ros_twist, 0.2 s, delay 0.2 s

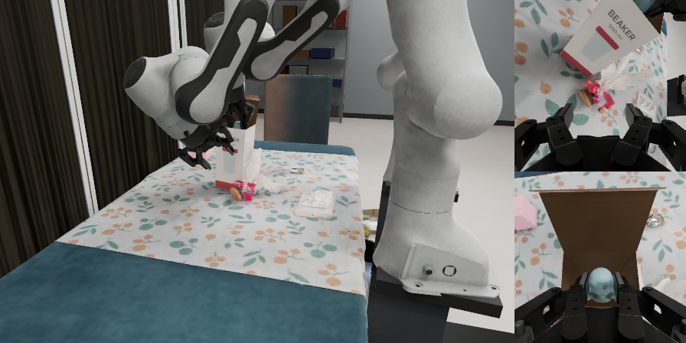R 509 -51 204, 7 -47 -88, -100 0 -8, 29. L 486 127 151, -19 -68 -71, -76 -35 54, 65. Camera 70 931 437, 33 -88 -34, -93 -36 0

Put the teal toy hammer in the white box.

right_twist: {linear: {x: -0.002, y: 0.001, z: -0.006}, angular: {x: 0.00, y: 0.00, z: 0.00}}
right_gripper: {position: 0.000}
left_twist: {linear: {x: 0.000, y: 0.000, z: 0.000}, angular: {x: 0.00, y: 0.00, z: 0.00}}
left_gripper: {position: 0.065}
